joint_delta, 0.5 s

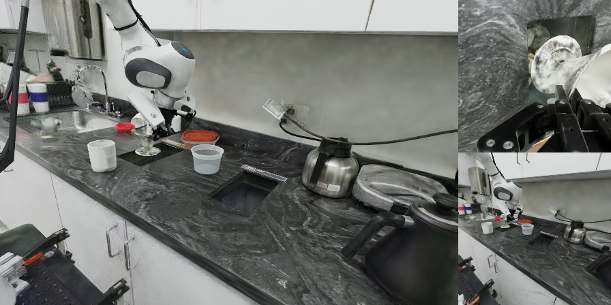R joints 4 8 5 -131 50 142 -30, 545 162 103, 12 52 -85, 1 85 52, 8. Camera 11 -469 369, 80 47 -36, 54 -84 8

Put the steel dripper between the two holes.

R440482450488491437407492
